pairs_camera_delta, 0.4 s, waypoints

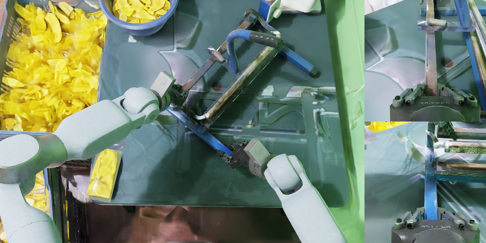R 123 85 1319, -50 -17 85, 65 -72 24, 26. L 9 -104 1333, 40 -21 89, 77 61 -20, 23. Camera 1306, 0 -32 -95

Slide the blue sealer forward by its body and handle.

R: position x=-41 y=-21 z=-8 rotation rx=+2.2 ry=-1.0 rz=+4.0 grip=-26 | L: position x=-16 y=-31 z=-2 rotation rx=+0.6 ry=+1.5 rz=+3.7 grip=-23
